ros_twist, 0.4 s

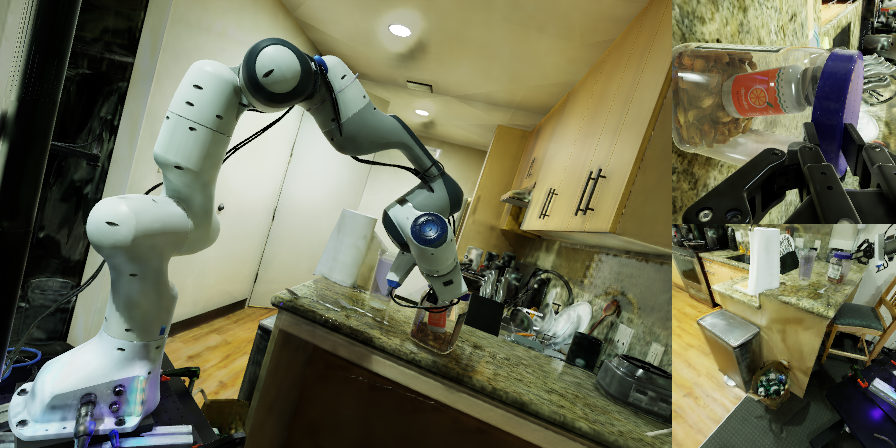R 662 -203 167, 87 25 -43, 41 12 91, 24. Camera -222 -663 330, 69 72 -8, 71 -64 29

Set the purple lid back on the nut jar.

twist: {linear: {x: 0.003, y: 0.000, z: 0.001}, angular: {x: 0.01, y: -0.01, z: 0.02}}
gripper: {position: 0.039}
